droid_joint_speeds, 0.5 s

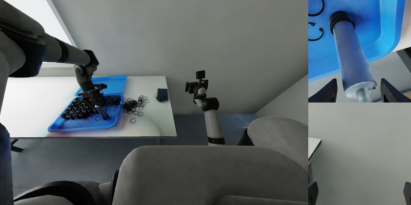R joints 13 12 0 -141 -2 41 -2, 592 -210 149, 99 -1 -11, 1 -99 16, 89. L joints -95 37 -114 -51 56 71 -80, 392 382 123, -38 -20 -90, -11 -96 26, 44. Torso joints 478. Base. Camera 64 59 478, 71 1 -71, 0 -100 -1

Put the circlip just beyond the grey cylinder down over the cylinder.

[0.00, 0.00, 0.00, 0.00, 0.00, 0.00, 0.00, 0.01, -0.06, -0.02, -0.05, 0.00, -0.07, 0.00, -0.16, 0.49, 0.000, 0.000, 0.000, 0.000]
